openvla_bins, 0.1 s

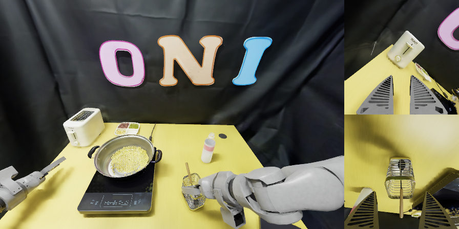R 103 284 565, -27 38 88, -92 16 -35, 118. L -572 242 703, 9 -26 96, 77 -59 -24, 45. Base. Camera 654, 4 -86 -50

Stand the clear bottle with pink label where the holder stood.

129 118 131 129 130 132 239 128 128 128 128 128 128 96 128 128 128
